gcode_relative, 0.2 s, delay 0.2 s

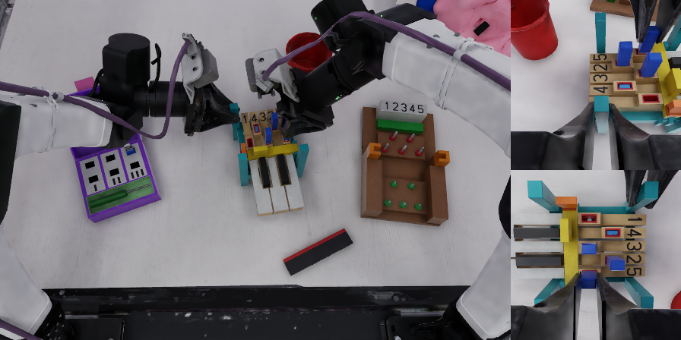R 329 -54 112, -10 67 -74, 99 14 0, 14. L 370 36 92, 15 -96 -25, -99 -16 2, 12. Camera -3 6 699, 40 -1 -92, -1 -100 1

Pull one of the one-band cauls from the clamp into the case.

T1 G91 G1 X-0.6 Y-0.2 Z3.9 A0.0 B0.0 C0.0 S0.0
T2 G91 G1 X0.0 Y0.0 Z0.0 A0.0 B0.0 C0.0 S0.0
